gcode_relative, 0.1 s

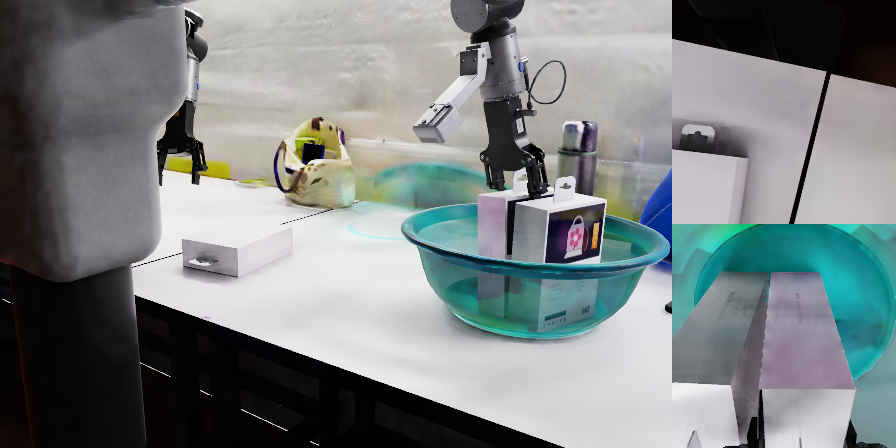R 443 -347 162, 22 -16 -96, 35 93 -7, 50. L 339 246 137, -30 -19 -94, -29 95 -10, 69. Camera -368 -654 333, 77 59 -25, 61 -80 0

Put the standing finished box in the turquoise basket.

T1 G91 G1 X0.4 Y0.5 Z1.1 A0.1 B-0.1 C0.0 S8.8
T2 G91 G1 X0.0 Y0.0 Z0.0 A0.0 B0.0 C0.0 S70.3
